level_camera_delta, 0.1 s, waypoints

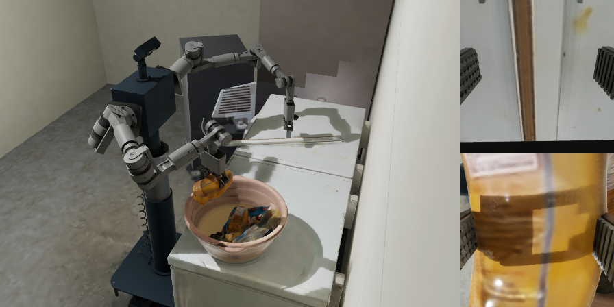R -67 1028 1296, -1 96 27, 78 18 -59, 69. L 318 1210 1970, 1 100 0, 6 0 -100, 79. Camera 1269, 0 56 83, 100 0 0

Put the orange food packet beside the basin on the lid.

R556492570508513501459 L500500500500500500502
